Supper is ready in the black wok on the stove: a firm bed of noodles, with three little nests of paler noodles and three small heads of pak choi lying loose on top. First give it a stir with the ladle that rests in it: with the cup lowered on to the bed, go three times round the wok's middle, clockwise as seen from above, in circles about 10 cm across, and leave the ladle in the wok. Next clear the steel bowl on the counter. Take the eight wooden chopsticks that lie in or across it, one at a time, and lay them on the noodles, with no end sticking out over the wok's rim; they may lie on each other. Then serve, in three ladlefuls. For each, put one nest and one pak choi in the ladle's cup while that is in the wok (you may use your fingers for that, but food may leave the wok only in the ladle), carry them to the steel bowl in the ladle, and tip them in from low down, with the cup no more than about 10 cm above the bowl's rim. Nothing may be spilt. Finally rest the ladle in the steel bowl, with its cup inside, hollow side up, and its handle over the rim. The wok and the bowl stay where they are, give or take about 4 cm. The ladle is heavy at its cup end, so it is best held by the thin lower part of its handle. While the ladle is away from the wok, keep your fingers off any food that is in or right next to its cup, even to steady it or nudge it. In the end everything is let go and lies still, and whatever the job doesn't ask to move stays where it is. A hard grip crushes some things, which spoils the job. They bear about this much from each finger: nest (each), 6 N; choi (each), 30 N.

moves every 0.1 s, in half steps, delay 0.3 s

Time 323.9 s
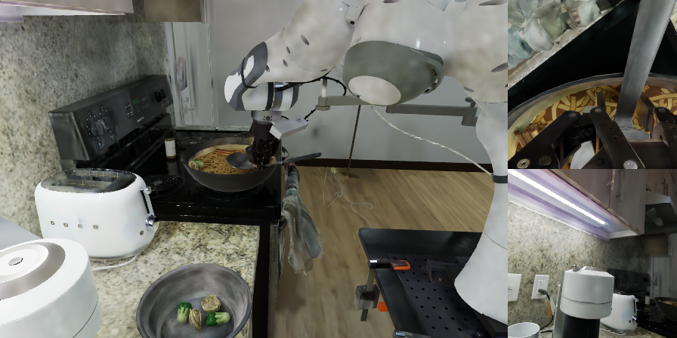C524 R506605476494600507433501425036e550500365

R496494496
R496496496
R499498496
R484454499499498501500
R470412504499494504500
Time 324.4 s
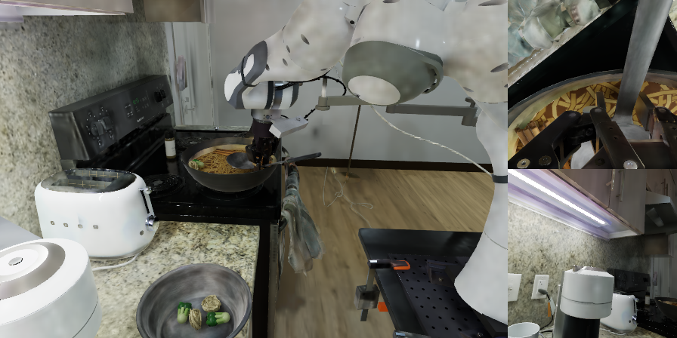C524 R506604476493600507433501426036e550500366

R448408513501488507500
R431426519501486507500
R421460520501484507500
R417488528503482506500
R414506533504480504500
R411514536506480503500
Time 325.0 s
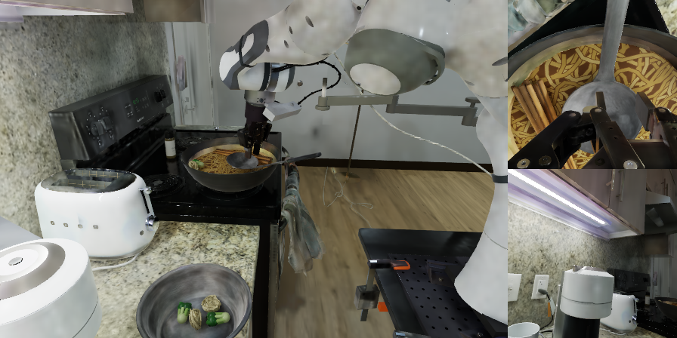C524 R495590479487599507437497423036e551498368

R408518539507478504500
R407524540509478503500
R406532542507478504500
R403536542507478504500
R408540539509480503500
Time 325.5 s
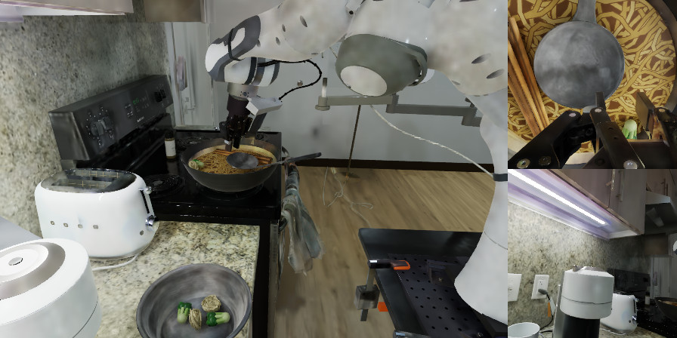C524 R479588484480598507444494417036e550501377

R430538532507482501500
R439540525507484501500
R446538520506486500500
R451536516506486500500
R456536516506486500500
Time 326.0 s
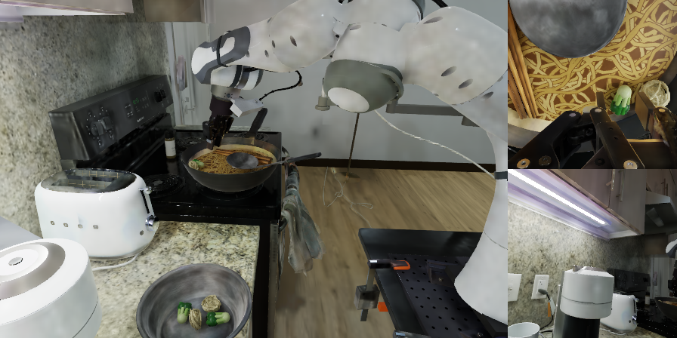C524 R466590490475596508451495413036e549508385

R462536513504488499500
R468536510504490499500
R470536507501490499500
R473536504501492499500
R473534504501492499500
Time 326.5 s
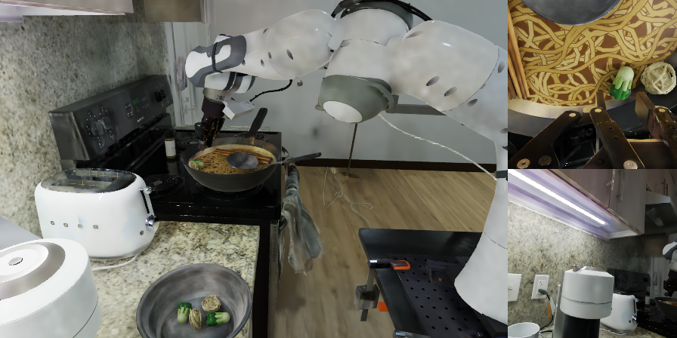C524 R459591493472596509456496411036e548514390

R476534504501492499500
R482534502501494499500
R487534499
R490532496
R491532494
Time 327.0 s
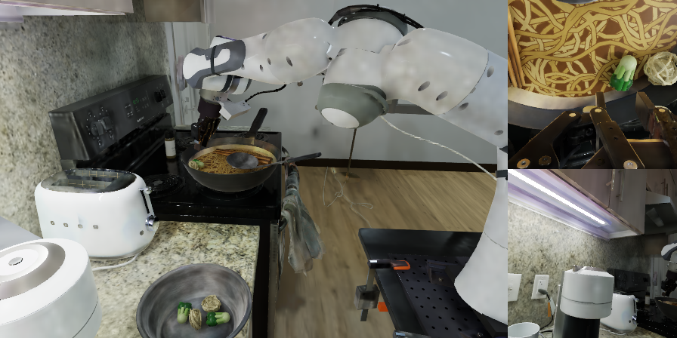C524 R455592494471595509458496409036e548517394

R493532493
R494532494
R496528496
R497520500
R499508501
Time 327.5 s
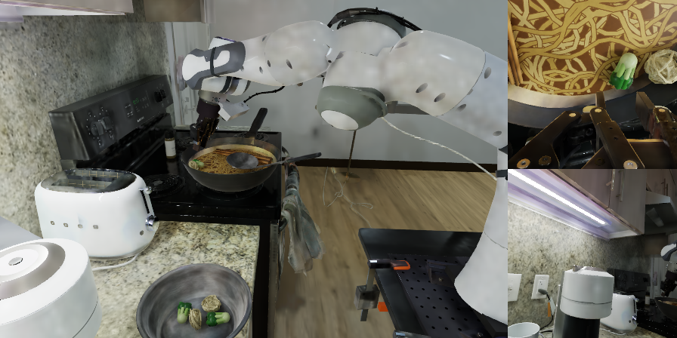C524 R454593494471595509459496409036e548519395

hold
R500494503
R499494501
R500496500
hold
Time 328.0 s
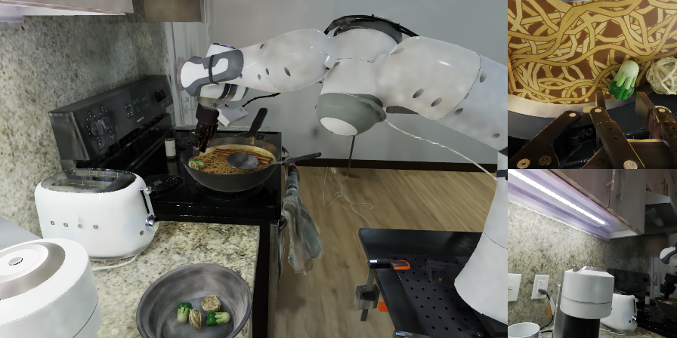C524 R454596494472596509460497409036e548521395

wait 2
R496504499497506500500
R491510497494514500500
R482522496492524500500
R473534496489530500500
R477534497490526499500
R484540499493518499500
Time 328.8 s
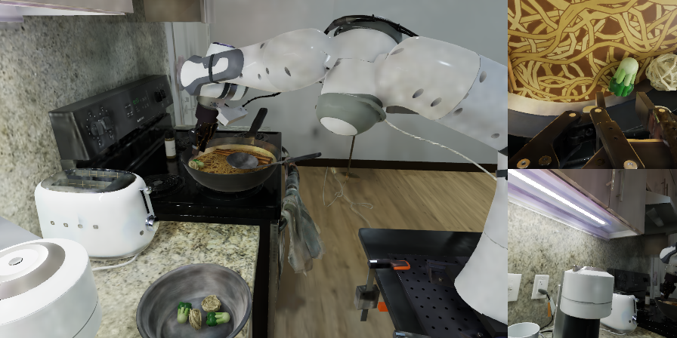C524 R453596494471595509457496410036e548521396

R490540501494510497500
R493532499496506499500
R494528500496504499500
R497526500
R497524500
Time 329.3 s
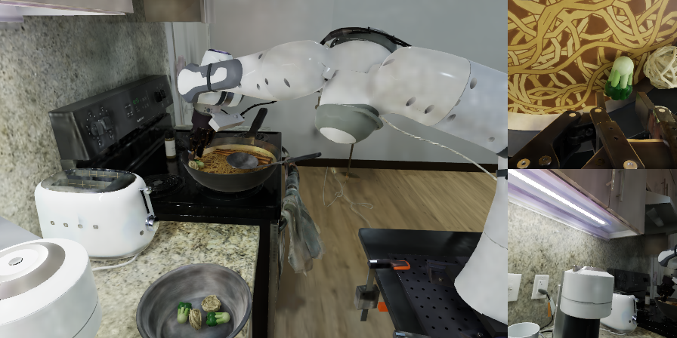C524 R450602494472596508447492416036e548526398

R501524501
R503522503
R504520504
R503518503
R501514501
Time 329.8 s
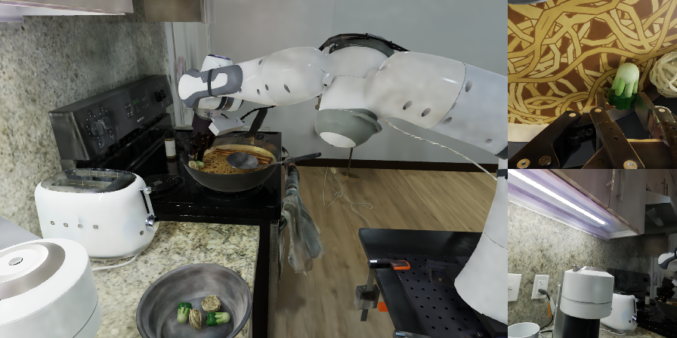C524 R450605494472596507447491416036e548528400

R499510501
R499510501
R499508501
R499508501
R499508501
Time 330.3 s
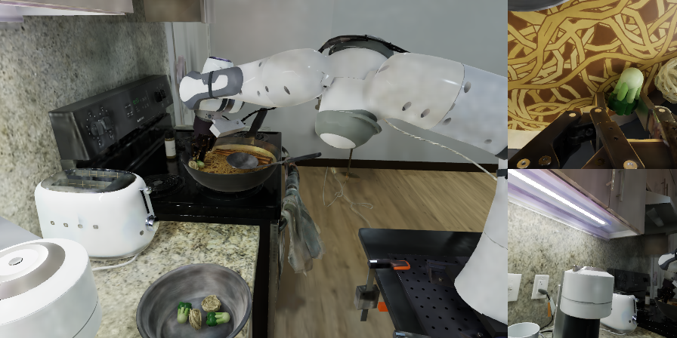C524 R451606494472596507446491416036e548529400

R499506501
R499506501
R499506501
R500506500501502499493
R500506500501502499493
R501506499
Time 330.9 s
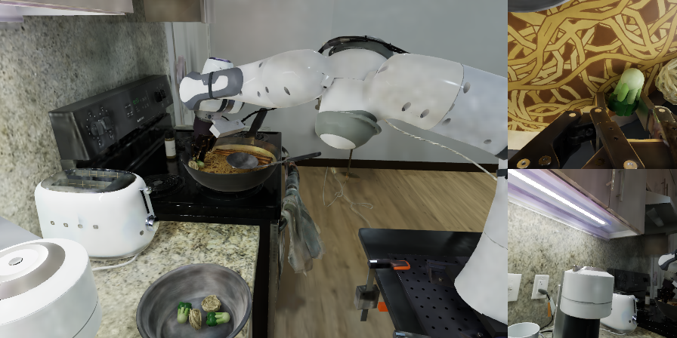C524 R451606494472596507446491416036e548529400

R501506499
R501506499
R501506499
R501506499
R503506497
R503506497
R503506497
R503506497
R503506497
R503506497
R503506497
R503506497
R503506497
R503506497
R503506497
R516460498499502496500
R528416497499502493500
R557410494496506487500
R583412487491508483500
R604434479489510480500
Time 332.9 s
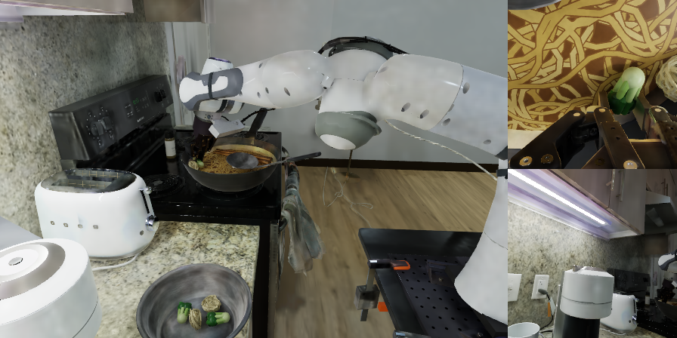C524 R451606495472596508445491417030e548529400

R620458472487512476500
R624474468487512476500
R626480464487512476500
R624480462486512477500
R618478462487512479500
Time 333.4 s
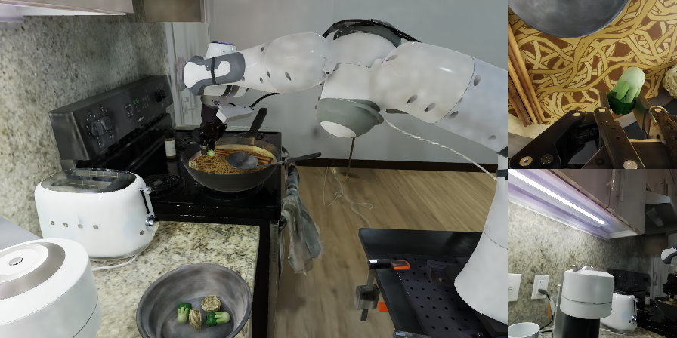C524 R464598496484598507440496420030e548521397

R596474465489508486500
R582484465490508487500
R572494464490506490500
R568500466490504490500
R561500467490504490500
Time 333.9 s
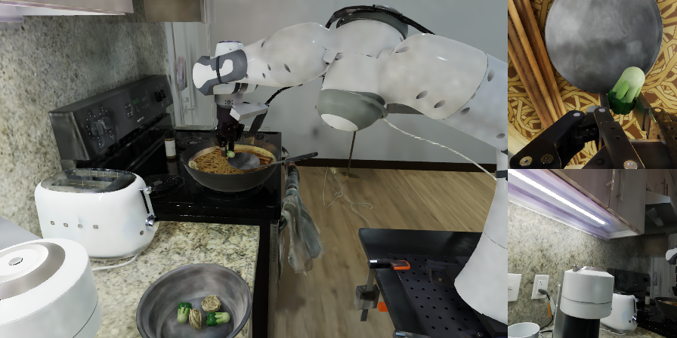C524 R479598495496600505435501424030e547517392

R548498471491502494500
R537496474493500496500
R528496477493500499500
R524498479493498499500
R522502480
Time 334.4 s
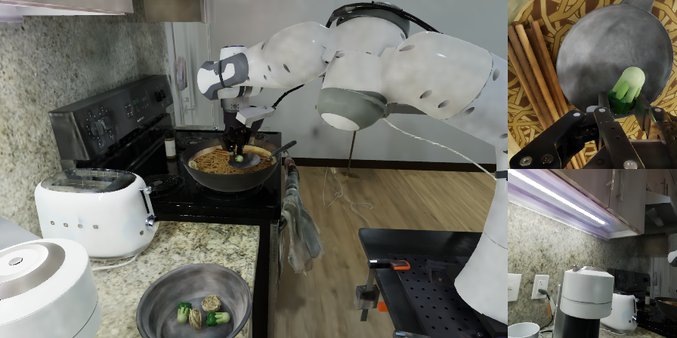C524 R485602493500600503433502426030e547516390

R520504483
R518502484
R518498487
R517494489
R517494489
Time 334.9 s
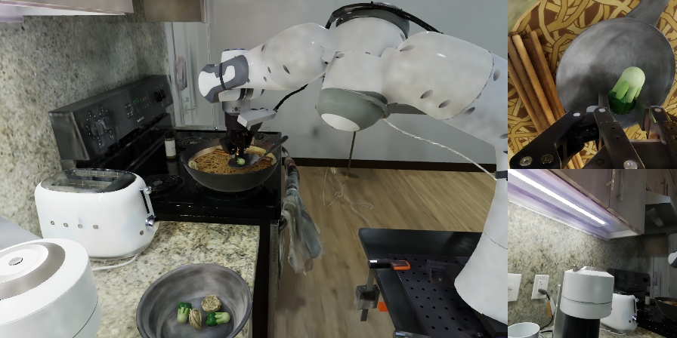C524 R487604492501600501432501427030e547517389

R517494489
R517494489
R514494489
R511492489
R510490487
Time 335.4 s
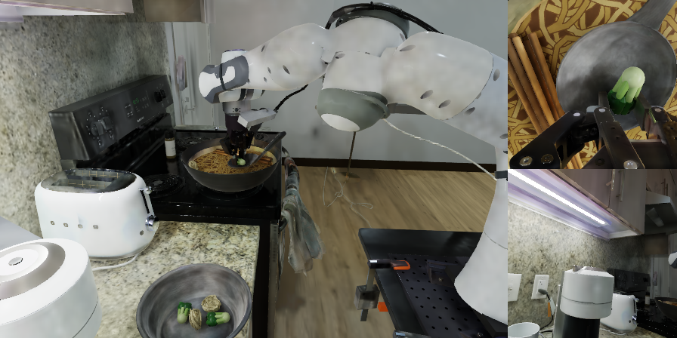C524 R487605492501600501432501426030e547517389

R510490487
R508490489
R503488491
R501490496
R500492497
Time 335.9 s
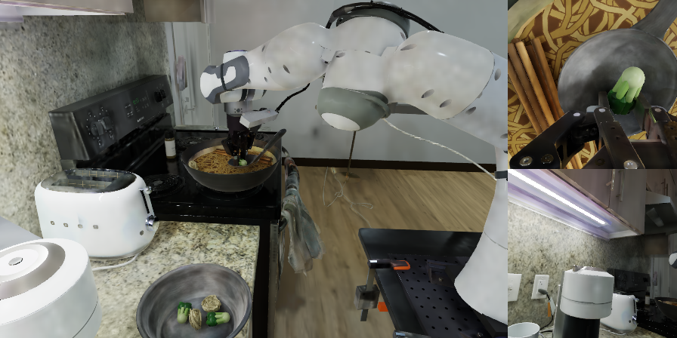C524 R489605491501600500433501426030e547516389

R499496499
hold
hold
hold
R499498504
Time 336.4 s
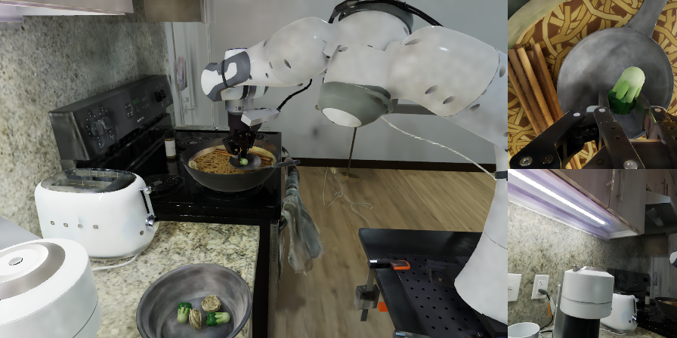C524 R489604490501600499433500426030e547514388

R499498504
R499498504
R499498504
R499498504503500500512
R499500504503500500512
R499500504503500500510
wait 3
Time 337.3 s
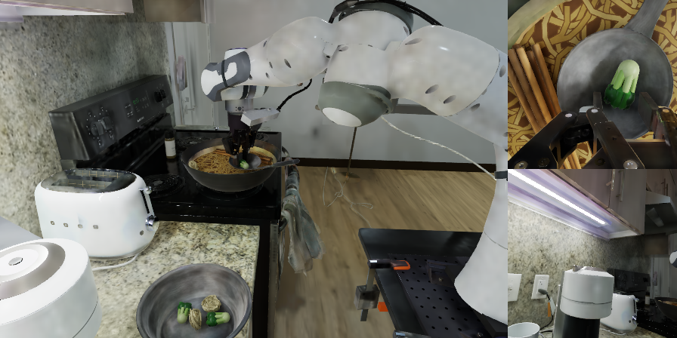C524 R489603490501600499433500426042e547514388

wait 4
R483462503501508501500
R466420506503514503500
R438420503506524508500
R417436494506532511500
R408468485503538514500
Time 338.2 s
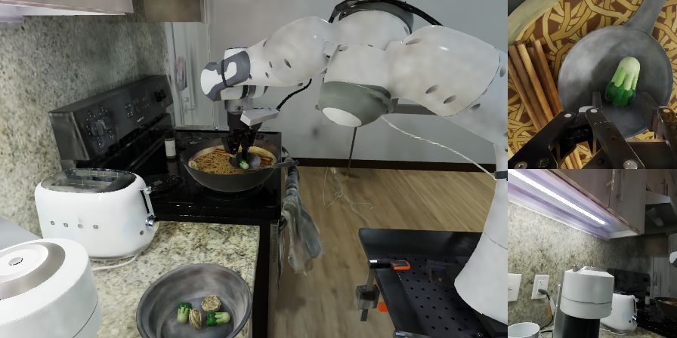C524 R487601492500600502432501427042e547514387

R402494482503542517500
R397508488503544520500
R398518492504542518500
R422520499503530514500
R431520499502526513500
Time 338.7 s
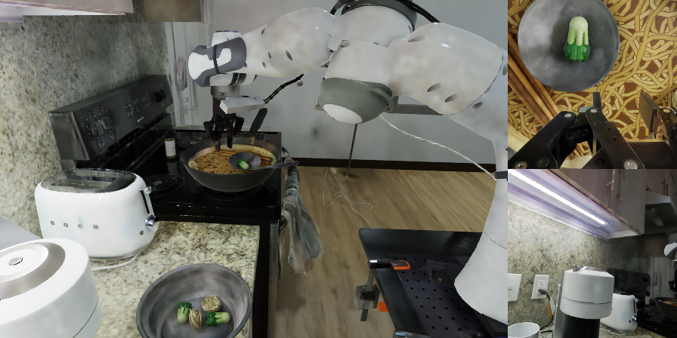C524 R473591490492599507419497441042e547513387

R438518500502524513500
R439516502500524511500
R445514502500520511500
R458514503499514507500
R463516503499512507473
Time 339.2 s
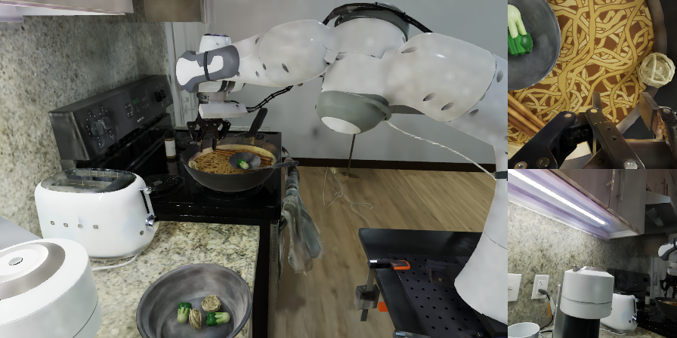C524 R461592488485598512410492457042e546517387

R466516506499512507473
R468516505497510509476
R466516503496510507486
R467516502496510507500
R467516502497510506500
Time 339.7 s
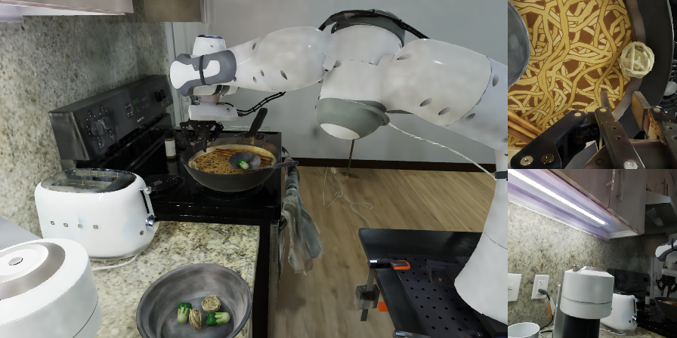C524 R455592488482597515407488465024e545520387

R473516502497508506500
R479518502497504503500
R482518502
R484516502
R487516502
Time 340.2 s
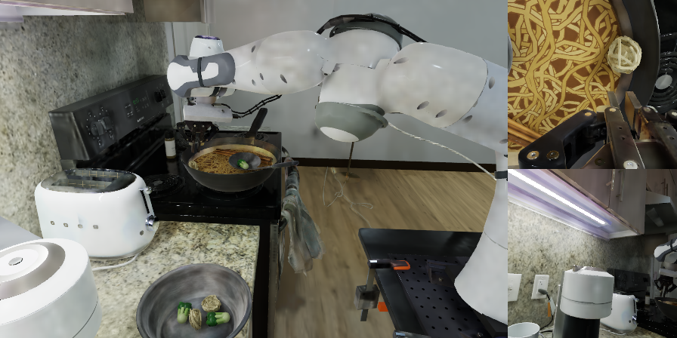C524 R452592488480597516406486469014e545521389

R487516502
R492516500
R494512500
R497506497
R500500494
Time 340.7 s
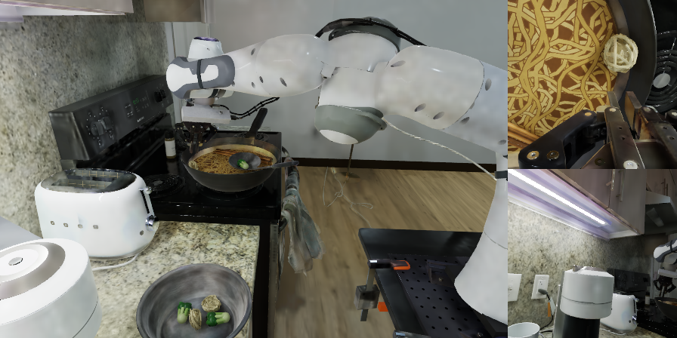C524 R450594489479597516406485470014e545523390

R500496494
R501494496
R503496497
R506496500
R506496500
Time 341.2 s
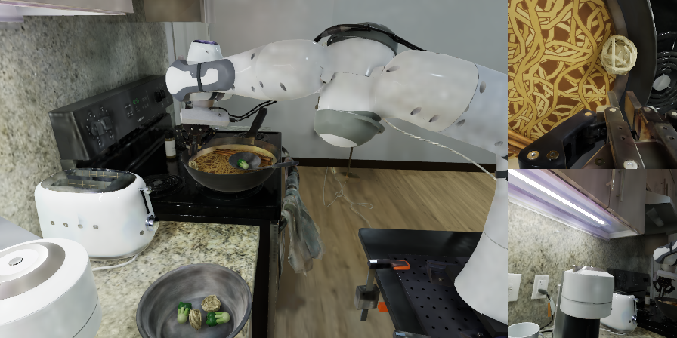C524 R449595488480597515406485470014e545524391

R506496500
R504496499
R504496499
R504498499
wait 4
R501498496
R499498496
R499500496
hold
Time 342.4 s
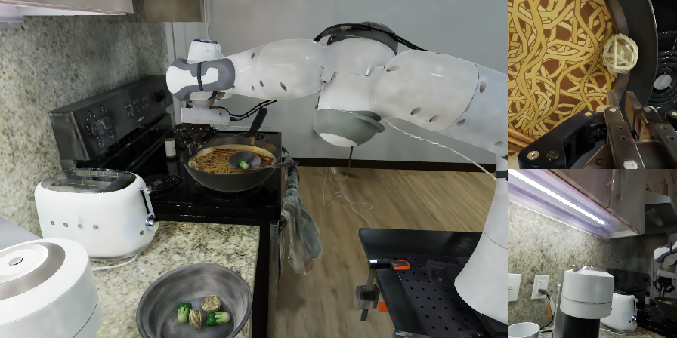C524 R450594489480597515406485470014e545524391

hold
hold
hold
hold
hold
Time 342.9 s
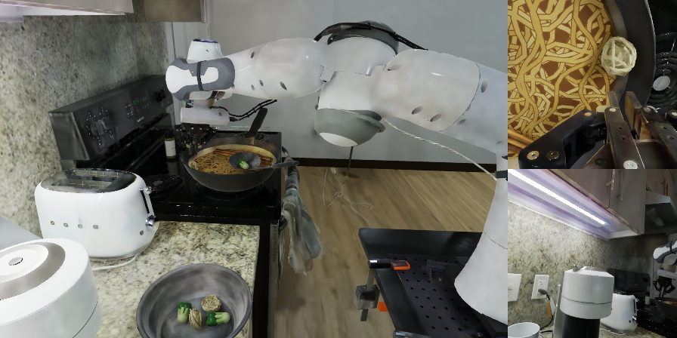C524 R450594488480597515406485470014e545524391

R499504501
R499508501
R497518503500500503500
R493530504
R492540506
R487548510504500504500
R486550514504500504500
R486552517507500504500
R486546517506500503500
R487536518506500503500
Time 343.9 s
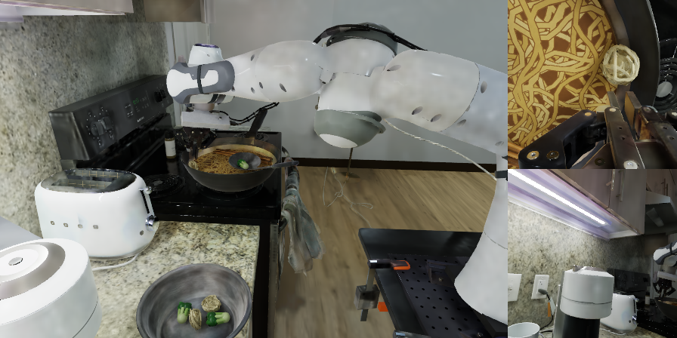C524 R450598487479597513406484471014e545525391

R489526514506496500500
R489516509504490499500
R491512497504478493500
R493512487504468490500
R498512479503460486500
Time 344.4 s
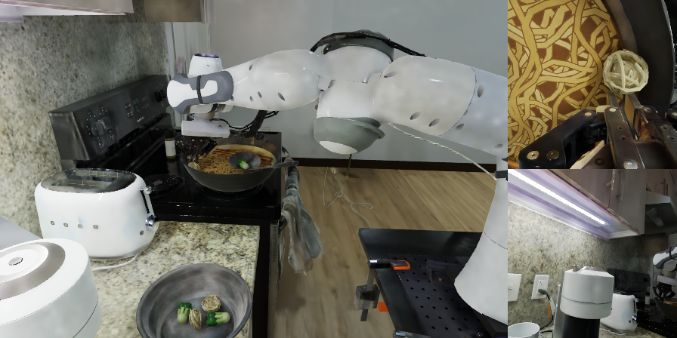C524 R450604487480597513406484470014e545527391

R505512474503456483500
R510512473501456482500
R513510473501456482500
R514508472500458483500
R515508470497458483500
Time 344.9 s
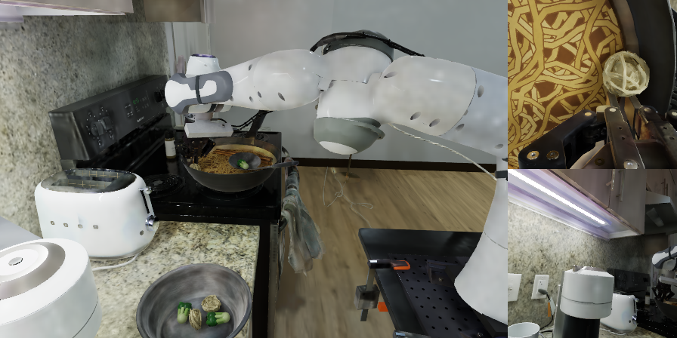C524 R450605483483598510415491449014e544527390

R517508469497460483500
R518508470494462483500
R520506472494466483500
R521504476494468483500
R518502481494474486500
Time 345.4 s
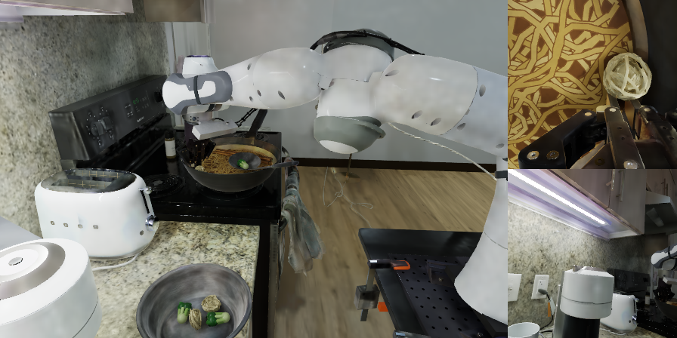C524 R454606478491599505428497430014e544527390

R513502484494480489500
R504492493497486492500
R499482499499492496500
R494460506500500497500
R494440514500506497500
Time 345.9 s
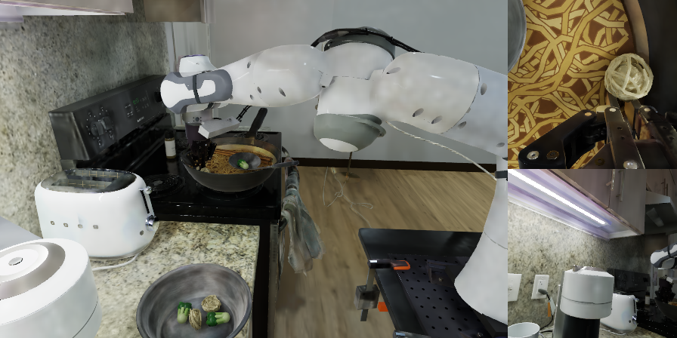C524 R458607473499600500441499420014e545526390

R499422524500518497500
R506410537503530497500
R512420542503536497500
R516434541504538496500
R513458532504532496500
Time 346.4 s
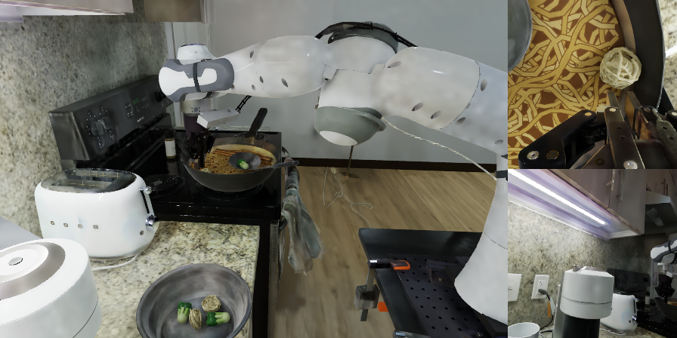C524 R458597473499600498438497422014e546523392

R509476525506526494500
R504492518506516494500
R503498514506510494500
R503502511506508494500
R503502511506506494500
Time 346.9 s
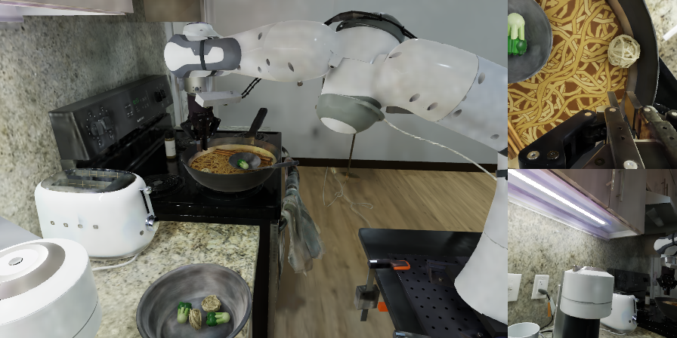C524 R460587478498600497426496433014e548520397

R503502511506506494500
R503502511506506494500
R501504510506504494500
R499506510504502496500
R499508507
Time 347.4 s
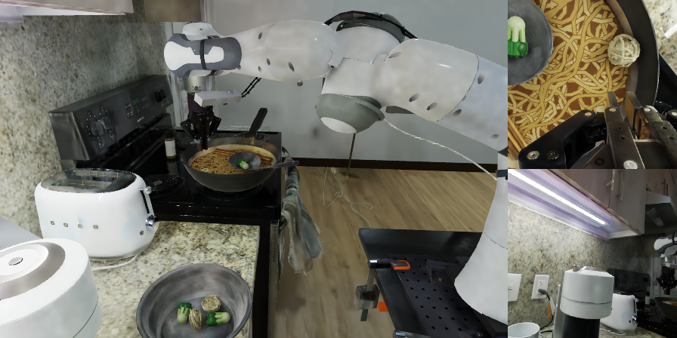C524 R460587478498600498424497435014e549520397

R499510507
R499508504
hold
hold
R500496497
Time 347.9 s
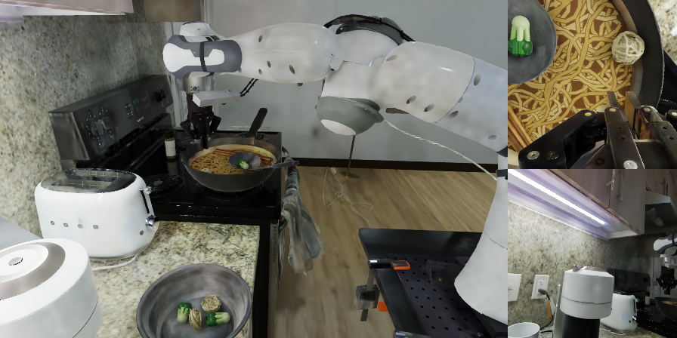C524 R460587479500600500423500436014e549522399

R501496499
R501496499
R501496499
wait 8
R524502493501502501500
R528504491
R554508485503506503500
R572512481504508507500
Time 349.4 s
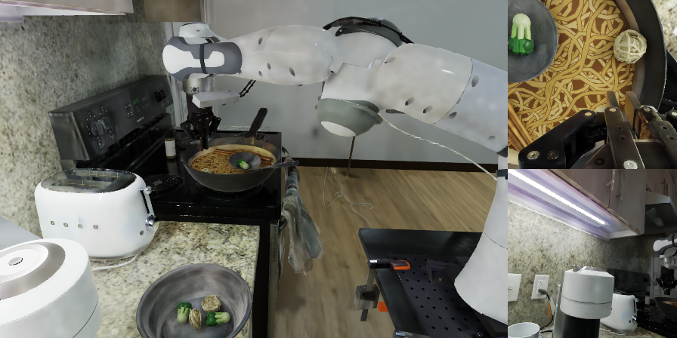C524 R461587479501600500423501436014e548521397

R593516479504510507500
R606520472504510507500
R611522469504510510500
R611522469504510510500
R610520468506510511500
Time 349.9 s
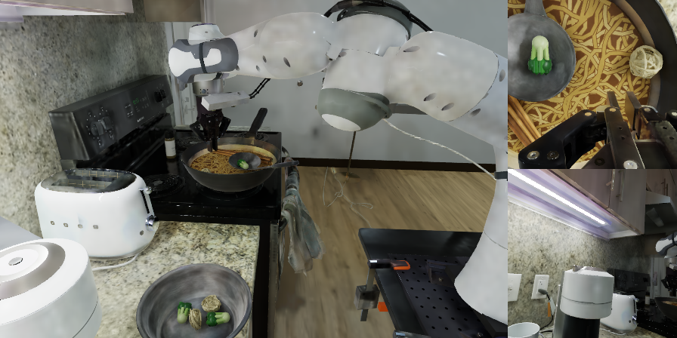C524 R471588478501600504420503441014e546514383

R606518469504510513500
R603518472504510513524
R595518475504510513524
R571512482506506511520
R554520488506504511511
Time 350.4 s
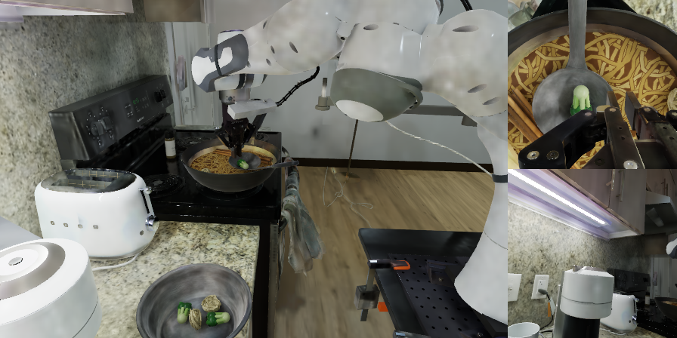C524 R490592474500600507415503447017e547506366

R540524494506502511500
R531526500506502508500
R521518504506500508500
R509518506506498508500
R497518509504498507500
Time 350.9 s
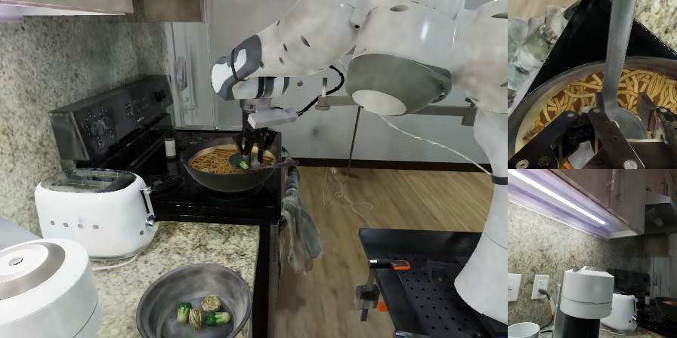C524 R502597470498600508412502452038e549502359

R493518510504496507500
R493518513504496507500
R492518517504496507500
R495520520506498506500
R496518521506498506500
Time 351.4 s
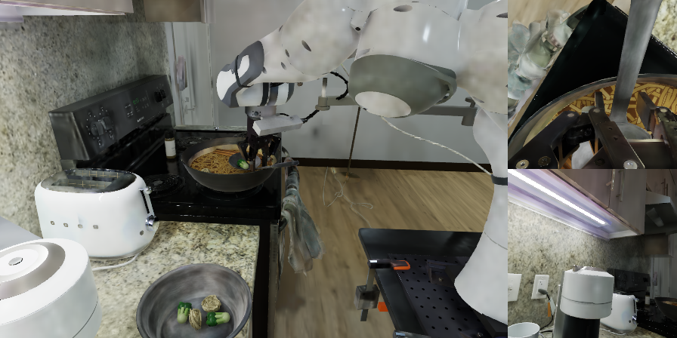C524 R503601469497600508412501452038e549502357

R496516521506498506500
R497512520504498504500
R497510520504498504500
R499508518504498504500
R499508518504498504500
